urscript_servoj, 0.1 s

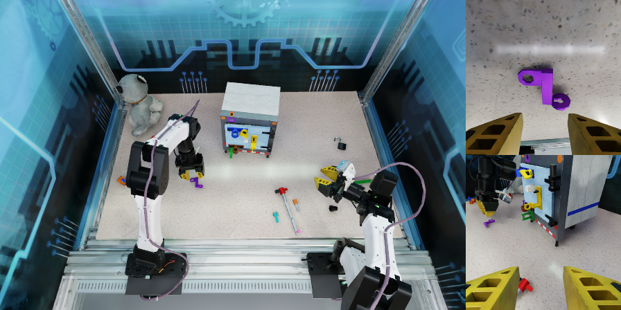R joints -25 48 23 -13 -70 -36, 243 -241 185, 63 75 -21, 76 -65 -1, 33. L joints -14 122 92 -79 11 -15, 308 196 49, -35 -10 -93, 6 -99 9, 36. Camera -151 34 984, 51 1 -86, 0 -100 -1
servoj([-0.4354, 0.8459, 0.3993, -0.2195, -1.2217, -0.6256]) # right
rq_move(164) # right
servoj([-0.2392, 2.1271, 1.6098, -1.3708, 0.1964, -0.2606]) # left
rq_move(156) # left

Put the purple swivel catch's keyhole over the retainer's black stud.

servoj([-0.2496, 2.1267, 1.5334, -1.2728, 0.2014, -0.2816]) # left
